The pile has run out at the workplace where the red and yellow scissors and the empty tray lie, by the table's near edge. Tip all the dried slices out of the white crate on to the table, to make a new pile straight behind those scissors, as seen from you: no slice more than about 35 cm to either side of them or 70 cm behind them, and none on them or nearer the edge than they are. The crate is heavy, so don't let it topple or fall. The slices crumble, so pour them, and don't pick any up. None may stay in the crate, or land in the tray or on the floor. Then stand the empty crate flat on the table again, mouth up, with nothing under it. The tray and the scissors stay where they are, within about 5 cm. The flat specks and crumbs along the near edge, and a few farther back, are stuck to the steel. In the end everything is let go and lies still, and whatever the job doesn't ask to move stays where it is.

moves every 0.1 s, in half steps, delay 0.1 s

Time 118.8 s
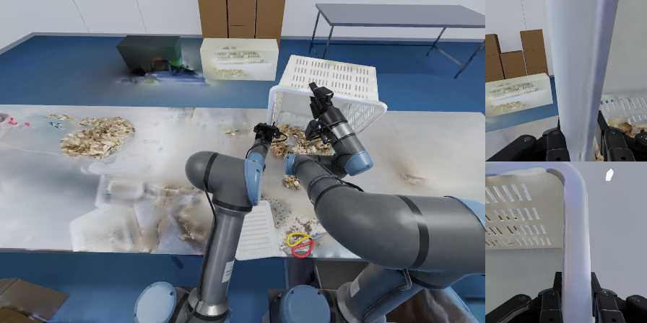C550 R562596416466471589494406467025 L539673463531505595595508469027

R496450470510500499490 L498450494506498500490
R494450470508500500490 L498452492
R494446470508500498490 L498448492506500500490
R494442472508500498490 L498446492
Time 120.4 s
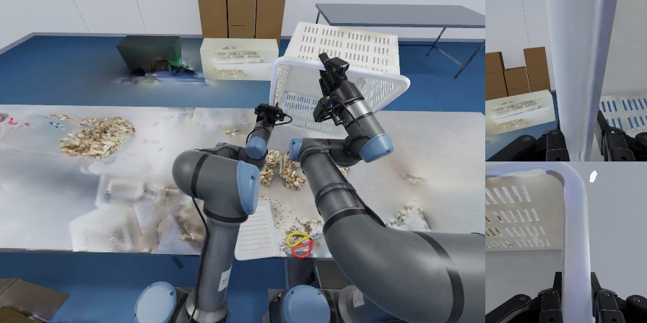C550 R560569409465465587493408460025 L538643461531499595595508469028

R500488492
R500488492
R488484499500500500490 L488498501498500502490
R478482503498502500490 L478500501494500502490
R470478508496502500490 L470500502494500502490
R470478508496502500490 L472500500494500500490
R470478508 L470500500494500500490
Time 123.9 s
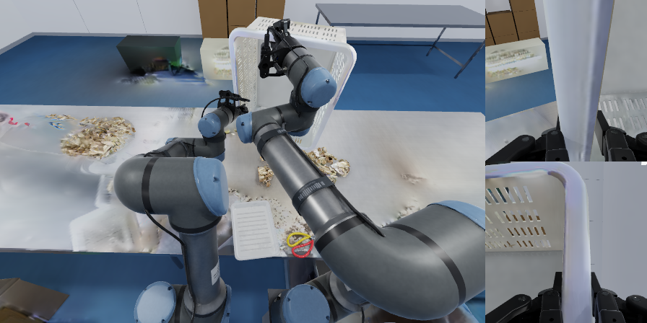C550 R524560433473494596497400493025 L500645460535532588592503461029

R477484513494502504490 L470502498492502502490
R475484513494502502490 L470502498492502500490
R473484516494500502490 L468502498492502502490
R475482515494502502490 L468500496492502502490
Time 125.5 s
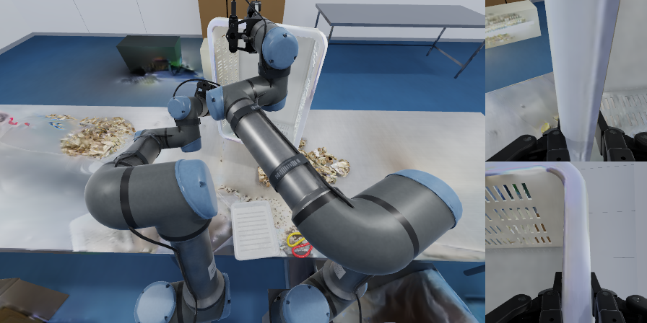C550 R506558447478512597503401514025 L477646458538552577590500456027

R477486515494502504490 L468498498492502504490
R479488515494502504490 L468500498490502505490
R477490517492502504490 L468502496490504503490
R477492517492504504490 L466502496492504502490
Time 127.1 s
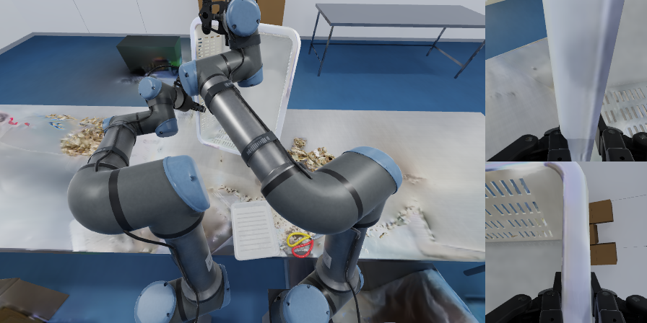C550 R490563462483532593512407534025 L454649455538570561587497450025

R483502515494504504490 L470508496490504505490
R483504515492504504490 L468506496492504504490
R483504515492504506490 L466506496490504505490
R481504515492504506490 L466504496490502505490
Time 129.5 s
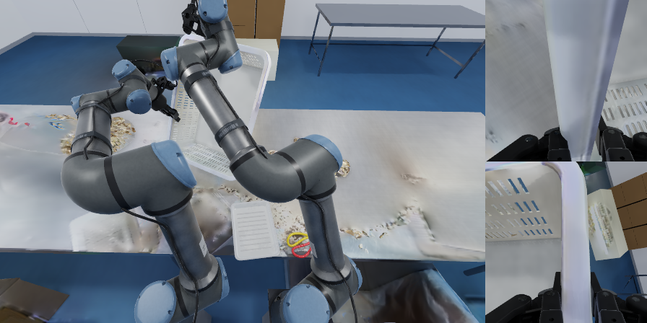C550 R473585477486558580531426559025 L423659449530590530581492442025

R494522508492504504490 L478514493492502504490
R496522506492504504490 L480514493492502504490
R496526506492502504490 L480516493492502504490
R496526506494502504490 L478514493492504504490
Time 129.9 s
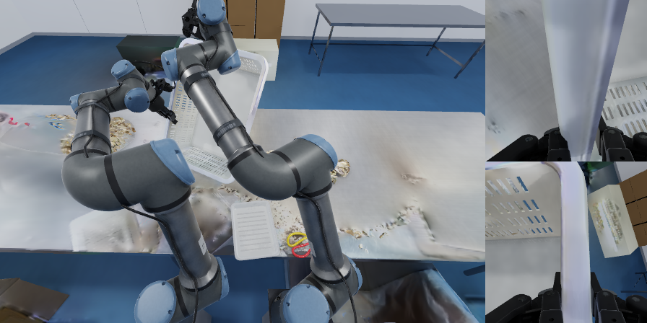C550 R471591479486562577534430562025 L420662448529593525581491441025

R496526506494502504490 L478514493492502504490
R496528506494504504490 L477514491492502504490
R496528506492504504490 L477516491492502504490
R496526506492502506490 L480514493492502504490
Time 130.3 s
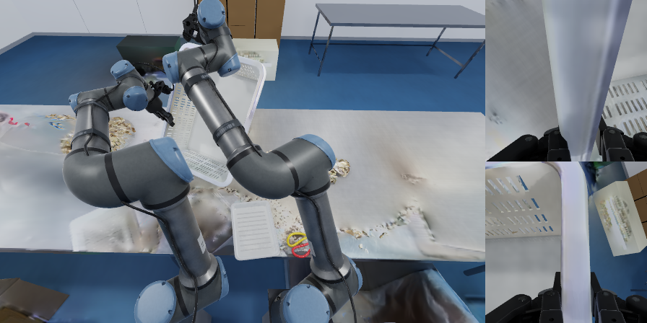C550 R470597480486565575537433565025 L416665446526594520580490441025

R496526508492502506490 L480512493492502504490
R498526506494502506490 L482512493492502504490
R498528506494504504490 L479512491492502504490
R498528504492504504490 L480512493492502504490
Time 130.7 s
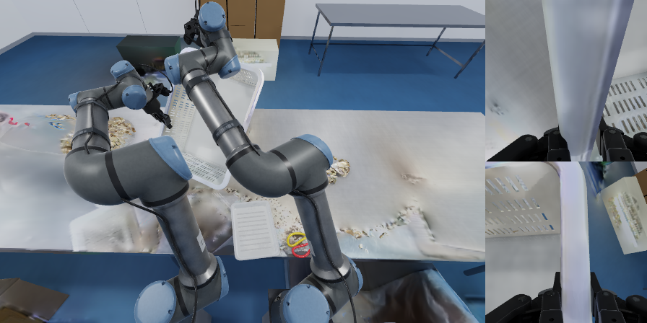C550 R469602481484568572540438568025 L412667445524596515579490440026

R498528504492504504490 L480510493492502504490
R498528506492502504490 L480512493492502504490
R498528504494502506490 L479512491492502504490
R496528506492502506490 L480512493492502504490
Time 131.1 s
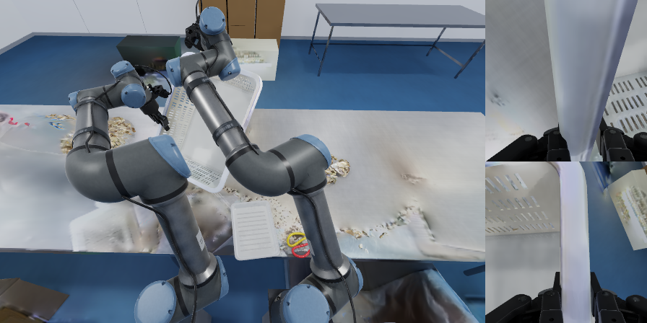C550 R468608482484571568543443570025 L409669444522597510579489439026

R498526504492504506490 L482510493492502504490
R498522504492502504490 L482508493492502506490
R500526502494502504490 L481510491490502507490
R500528504494502504490 L482510493490502507490
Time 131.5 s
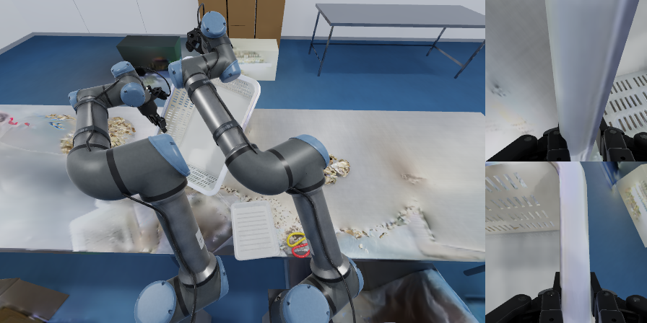C550 R467614483482574565545448572025 L406671442519598505578488439026

R500528504494504506490 L484510493492502504490
R498524504492504506490 L484508493492504504490
R498528502492502506490 L484510493492504504490
R498530504492502504490 L482510493492502506490
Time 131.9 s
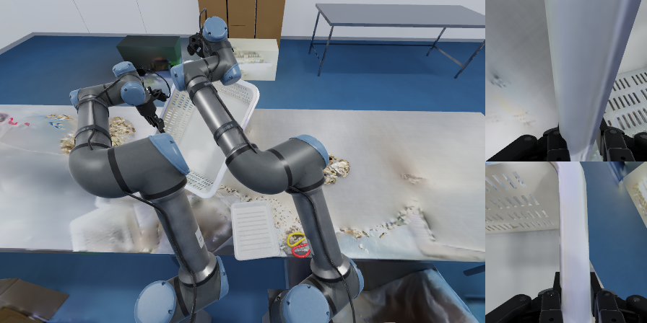C550 R467620483481576562548452573025 L403673441516599499577487438026

R500530502492502504490 L484510493492502506490
R498528502492502506490 L484508493492502506490
R500530502492502506490 L484508495492502504490
R498530502492502506490 L482508495492500504490
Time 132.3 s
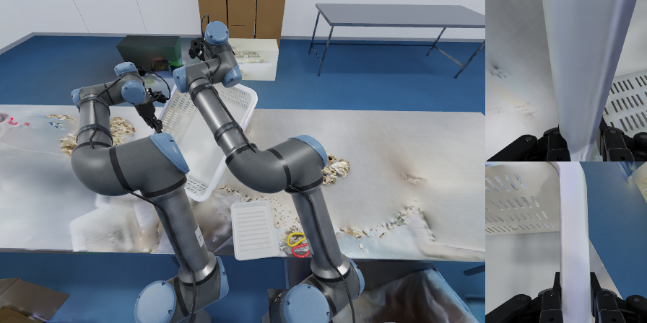C550 R466625484479578558551458575025 L400675440512599494577487437026

R498532502492502504490 L482510495492502504490
R498534502492502504490 L482510493492502506490
R500532502492502504490 L484508493492502506490
R500532504492502504490 L484508493492502506490
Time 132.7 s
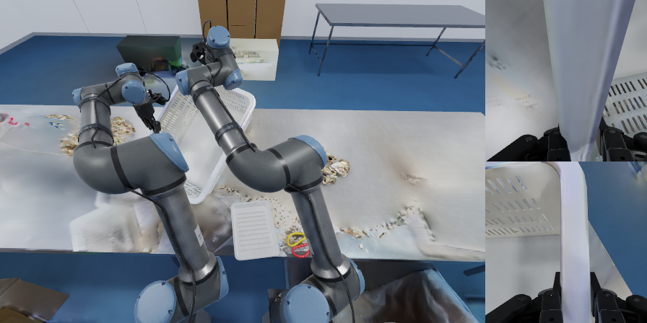C550 R465631484477580555553463576025 L397676439509599490577486437025

R500532502492502504490 L484508495492502506490
R500532502494502504490 L486508495494502506490
R500532502494502506490 L486506497494500506490
R500532502494502506490 L486508495492500504490
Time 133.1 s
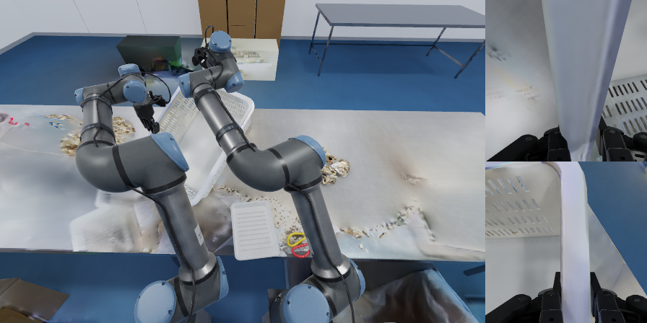C550 R465637484475582551555468577025 L395678438505599485576486437025

R498532502492502506490 L486508495492500504490
R498532502492502504490 L486508495492502504490
R500532502492502504490 L486508495492502506490
R500530502494502504490 L486506497492502506490
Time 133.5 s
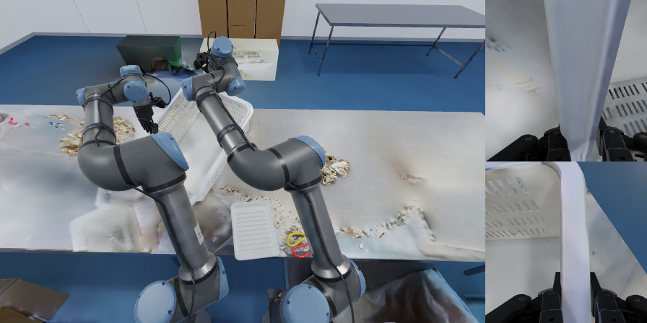C550 R464643485473583548556474578025 L393679437503598481576485437025

R500532502492502504490 L486508497494500506490
R498532502492502504490 L488508497494500504490
R500532502492502504490 L488508497494500504490
R500532502494500506490 L488508495492502506490
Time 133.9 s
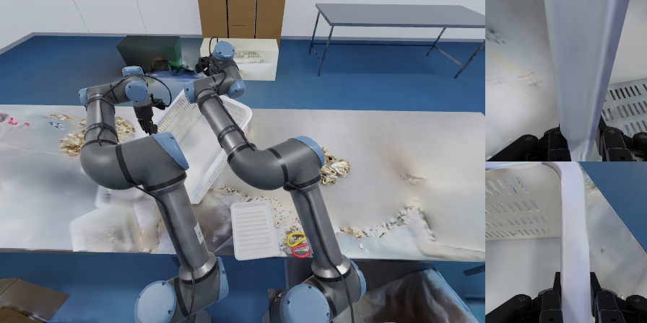C550 R464649485471585544558479579025 L390681436500597477576485437025

R500532502494500506490 L488506497492502506490
R500534502494500506490 L488508497492502506490
R500532502494502504490 L488508497492500504490
R498532500494502504490 L488508495494500506490
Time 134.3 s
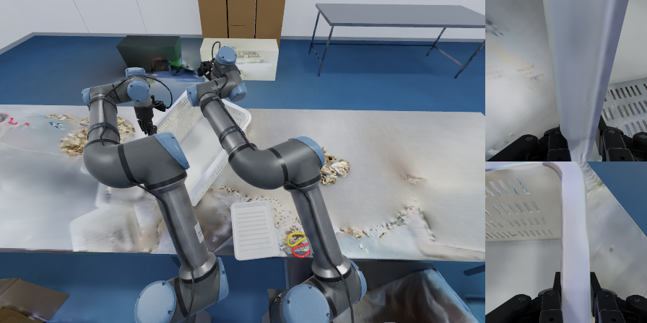C550 R463655485468585541559484579025 L389682436496596472576485437025

R498532500492502504490 L490506497494500506490
R500532500492502504490 L490508497494500506490
R500534502492500504490 L490508497494500504490
R498530502494500504490 L490508497494500504490
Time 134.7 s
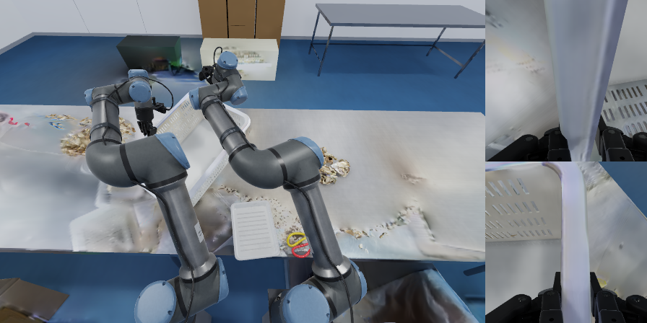C550 R463661485466586538560489579025 L387684435493595468577485438025

R498534502494500504490 L490508497494502504490
R500532502494502504490 L490508499492500506490
R500534500494502506490 L490508497492500506490
R500532502494502506490 L490508499494500506490
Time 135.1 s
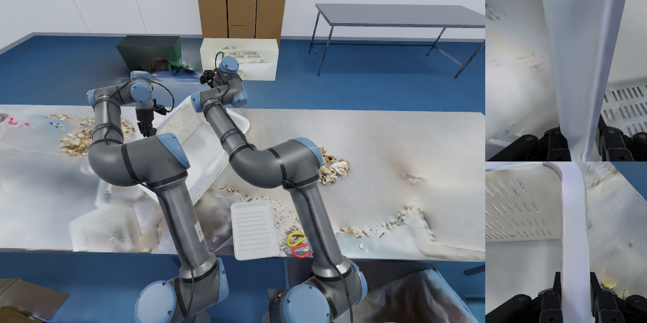C550 R462667485463586535560494579025 L386686434490593465577485438025

R498530500494500504490 L492508496494500504490
R498530502494500504490 L492508498494500504490
R500532500494500504490 L492508496492500504490
R498532500494500504490 L492508498494500506490
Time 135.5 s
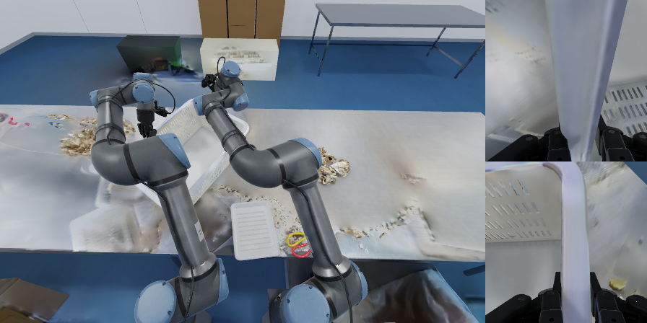C550 R461672485461586531561499579025 L384687434488591461577484438025

R498534500494500504490 L492510498494500506490
R498534502494500504490 L492510498494500506490
R498532502494500504490 L492510498494500504490
R498530500494500504490 L494508496494500504490
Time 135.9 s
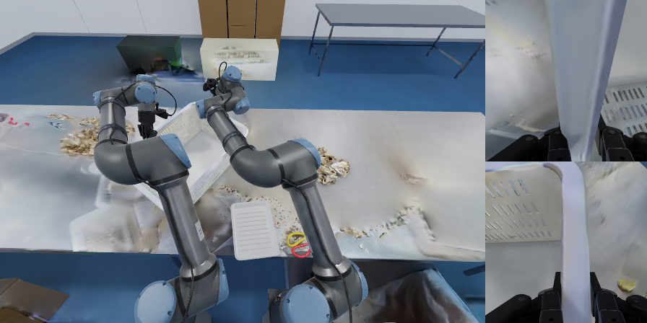C550 R461679485458586528561503579025 L383689433485589458578484439025

R500516502 L496504498
R500516500496500504490 L496504498496500504490
R500518502 L496506500
R500522500496500502490 L496506500496500504490
